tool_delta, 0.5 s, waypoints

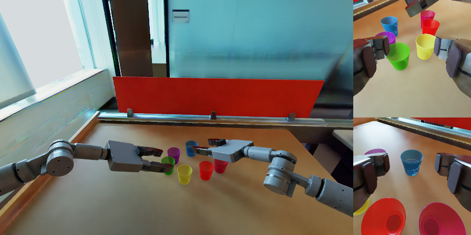R 151 617 751, -50 48 73, 83 3 55, 101. L -58 608 624, 75 51 41, 46 4 -89, 102. Base. Camera 755, 0 50 87, 100 0 0

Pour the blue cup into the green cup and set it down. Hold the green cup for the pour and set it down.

R500500500500500500500 L500500500 B525504502
